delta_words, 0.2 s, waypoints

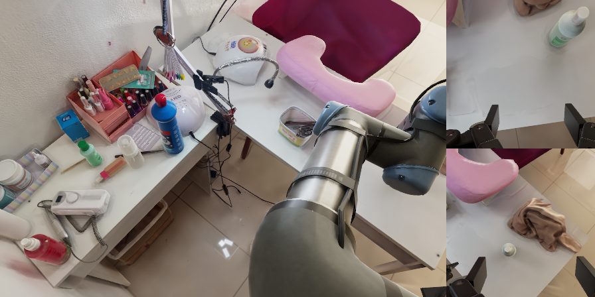R 648 456 358, -2 89 45, 100 -1 7, 88. L 443 698 359, 19 97 17, 66 0 -75, 68. Camera 867, 0 87 49, 100 0 0

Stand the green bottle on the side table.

L left 129 up 14 near 12 ccw 15 close 1
